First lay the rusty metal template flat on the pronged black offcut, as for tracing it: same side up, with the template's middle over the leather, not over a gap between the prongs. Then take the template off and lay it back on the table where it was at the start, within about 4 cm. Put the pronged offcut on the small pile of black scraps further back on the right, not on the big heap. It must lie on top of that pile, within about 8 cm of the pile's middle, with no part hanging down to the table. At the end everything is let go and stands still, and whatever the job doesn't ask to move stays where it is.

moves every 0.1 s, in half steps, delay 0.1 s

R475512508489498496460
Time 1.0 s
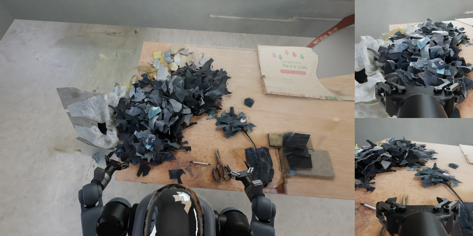C565 R586769305485557581598499520103e577724158 L423769317527557577594501467104e427737172

R450522516479494493460
R431514525479490493460
R435516524478490491460e704408575
R430526515474488492468
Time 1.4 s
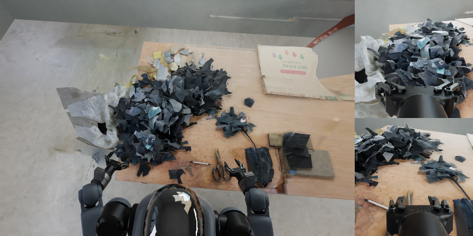C565 R578773309486568572598497522056e592722166 L423769317527557577594501467104e427737172

R428534505470488491481e709378671
R431532501472488488494e654410694
R434526504474488488500
R436524502474488490500
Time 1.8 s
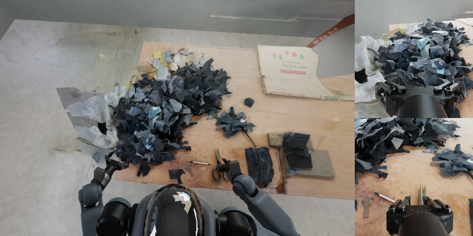C565 R562780310486584553596497529031e630701201 L423769317527557577594501467104e427737172

R440520503476490490500e532496675
R441524497476492488500e515506674
R438528492471490484500e502504692
R432532482469488483500e487516697
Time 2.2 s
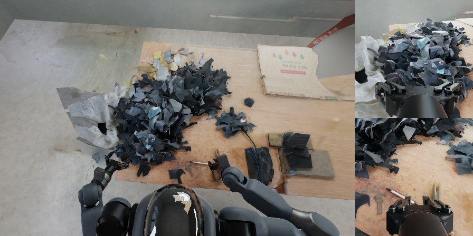C565 R552784310486589543595499533031e635702224 L423769317527557577594501467104e427737172

R429534477466486479500e471524701
R433532470468484479500e459528689
R439526471473484480500e449526662
R446518480480490487500
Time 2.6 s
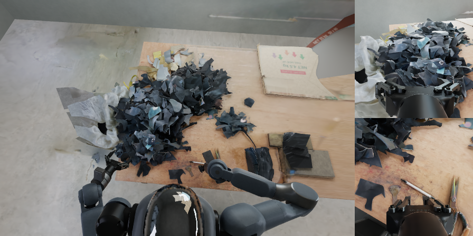C565 R537791302493598521591498541031e629709255 L423769317527557577594501467104e427737172

R452522475480496491500
R470514489489498496500
R476516490489496496500e473484559
R475520484485496494500e465476572
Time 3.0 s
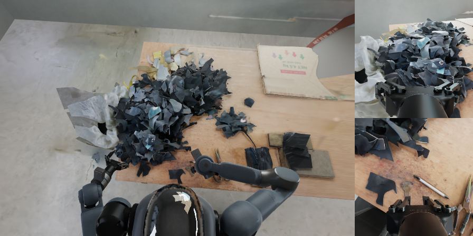C565 R529795297497600509590499544031e620713271 L423769317527557577594501467104e427737172

R474518490487496494500
R487512496491498495500
R494514499e485480531
R496518499e489472530
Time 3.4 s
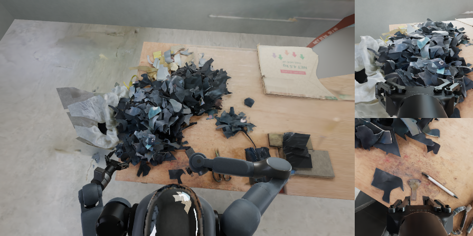C565 R525797295499600502589500546031e615711280 L423769317527557577594501467104e427737172

R496518499
R496516499
R496514499e490478524
R495516495e487468530
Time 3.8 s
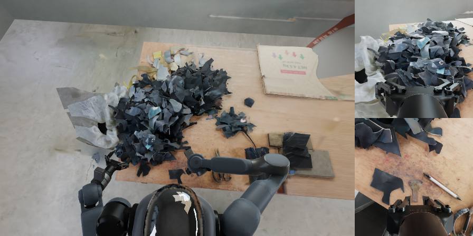C565 R523801295499600502589500546031e614708284 L423769317527557577594501467104e427737172

R498512502
R498512500
R498508500e490484516
R500504498e492482515
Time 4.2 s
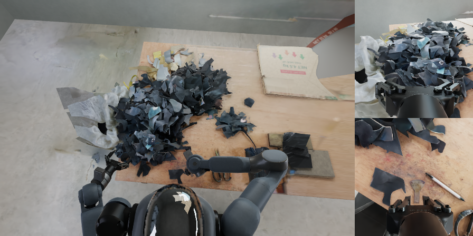C565 R523803294499600502589500546031e612705287 L423769317527557577594501467104e427737172

R503500504
hold
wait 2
R502510502
R502518502
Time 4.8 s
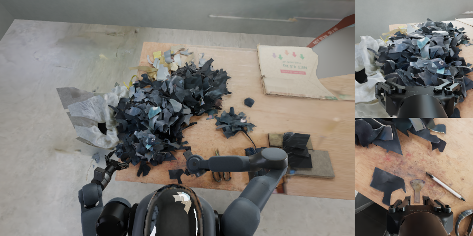C565 R523803295499600502589500546031e611703289 L423769317527557577594501467104e427737172

R502520500e487480518
R502516500e486472525
R505512507
R505510503
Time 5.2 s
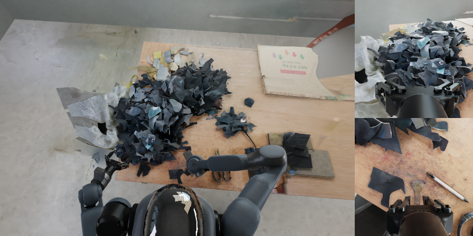C565 R523807295499600502589500546031e609700291 L423769317527557577594501467104e427737172

R502512500
R500514498e488486516
R502510498e485480519
R502506502
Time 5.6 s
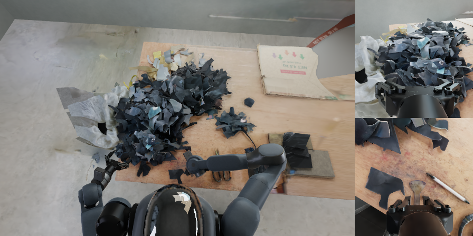C565 R523808295499600502589500546031e608699293 L423769317527557577594501467104e427737172

R504506499
R504506499
R504506499
R504506499
R504506499
R504506499
R504506499
R504506499
R504506499
R504506499
R504506499
R504506499
R504504499
R504502499
R504502499498502498477
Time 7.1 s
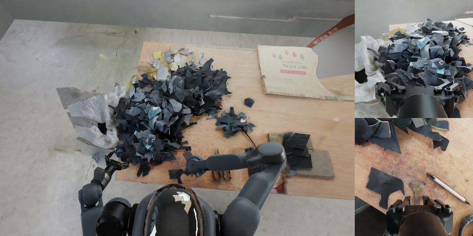C565 R523808295499600502589500546031e608697294 L423769317527557577594501467104e427737172

R504504499498502498477e495492507
R500502500500500500485e495494507
R500502500500500500492
R500502500500500500492
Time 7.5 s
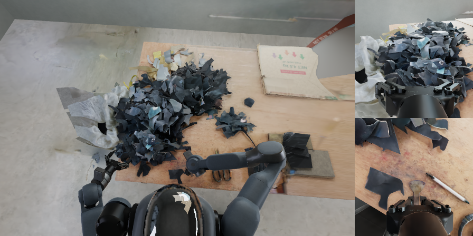C565 R523809295499600501589500545017e607696294 L423769317527557577594501467104e427737172

R502502500500500500492
R502476500
R500450498
R496460503
R496484503
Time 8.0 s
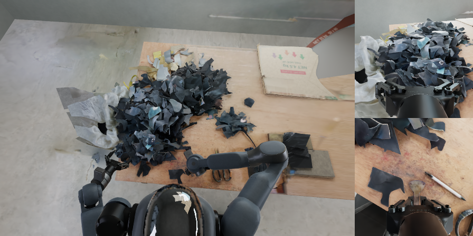C565 R523804295500600501589500545017e608694294 L423769317527557577594501467104e427737172

hold
hold
R475498494
R447498488
R431498485500502500490
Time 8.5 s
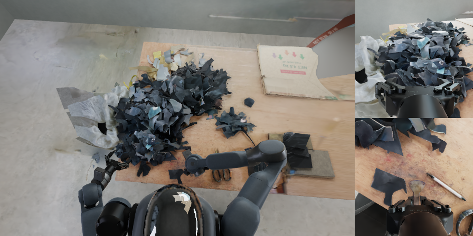C565 R518803293500600501589500545017e604695297 L423769317527557577594501467104e427737172

R433500486
R431502487
R435502488
R461502494e455494525
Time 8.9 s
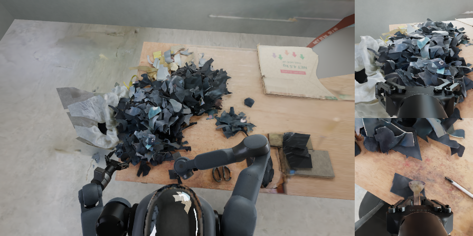C565 R506803291500600501590499544017e592699304 L423769317527557577594501467104e427737172

R477516498500502500490e468494517
R484528501
R488524498
R496516499
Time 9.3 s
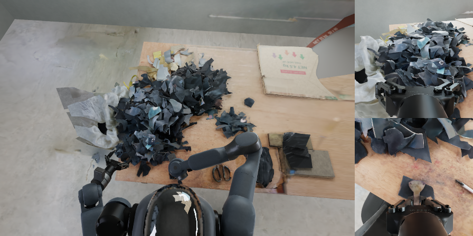C565 R501806290500600501590500543017e585700307 L423769317527557577594501467104e427737172

R498512500
R500508498500500500514
R500504500500500500512
R498500500500500500509
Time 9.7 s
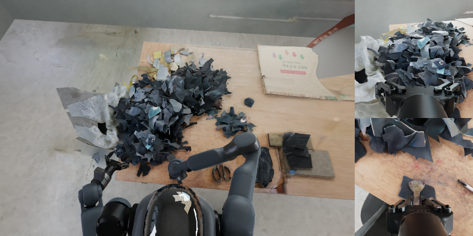C565 R501808290500600501590499543022e584702307 L423769317527557577594501467104e427737172

hold
hold
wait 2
R500474500
R500448500
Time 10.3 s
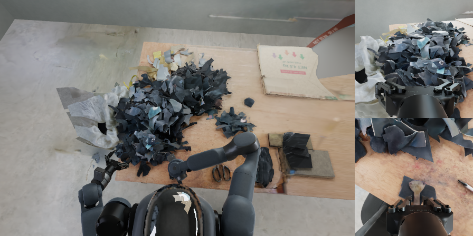C565 R501807289501600500590499543028e584701308 L423769317527557577594501467104e427737172

R497460505
R498486502
hold
hold
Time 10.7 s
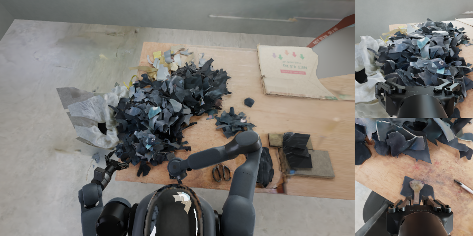C565 R500801289500600501590499544028e585699308 L423769317527557577594501467104e427737172

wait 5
R502520500500502502500
R504536499
R507534493
R502522498
R500520500
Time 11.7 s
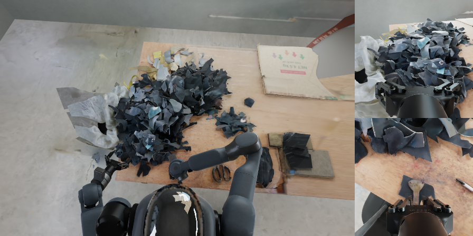C565 R501806289499600502590500543028e586701307 L423769317527557577594501467104e427737172

R500514500500502498480
R500506498498502498480e491496506
R498502498498500500487
R500502500500500500492
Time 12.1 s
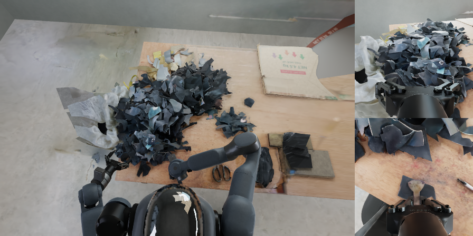C565 R501808289500600501591500542017e585701307 L423769317527557577594501467104e427737172

R500502500500500500492
R500502500500500500492
R500480500
R500456500
R496464503
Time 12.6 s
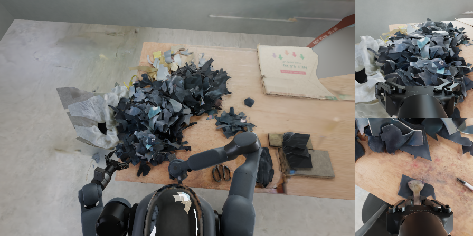C565 R501804289500600500591500542017e585700308 L423769317527557577594501467104e427737172

R496486503
hold
hold
R527498504500498500490
R554498510
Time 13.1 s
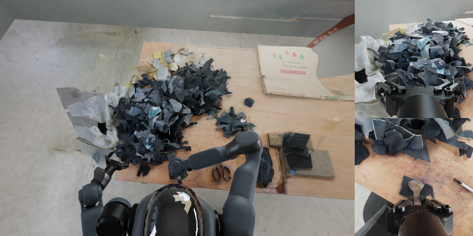C565 R502803290500600501591500542017e587697307 L423769317527557577594501467104e427737172

R569500513500498500490
R567498512500496500490
R567500512
R563502512500496500490
